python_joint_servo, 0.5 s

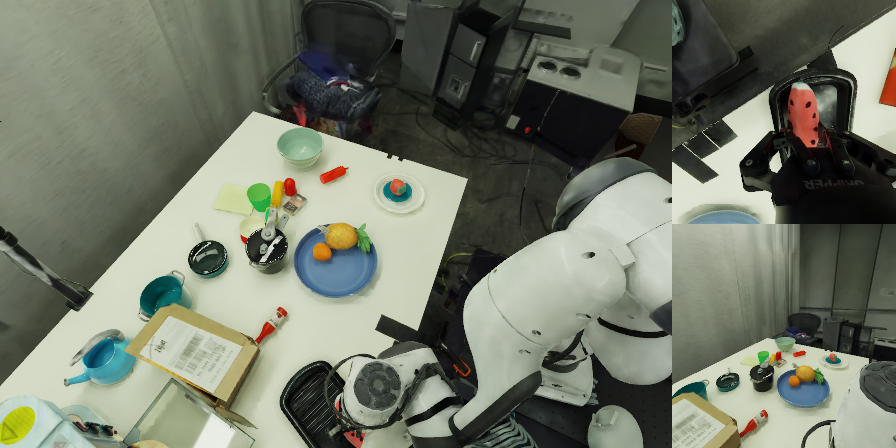R joints 34 12 10 -143 -4 161 77, 354 349 42, 5 9 -99, 49 87 10, 43. Camera 349 433 955, 25 -51 -83, -90 -44 0
arm.servo_j([0.587, 0.216, 0.167, -2.500, -0.075, 2.817, 1.336])
arm.gripper.move(0.043)

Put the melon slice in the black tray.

arm.servo_j([0.596, 0.210, 0.167, -2.507, -0.075, 2.817, 1.346])
arm.gripper.move(0.060)
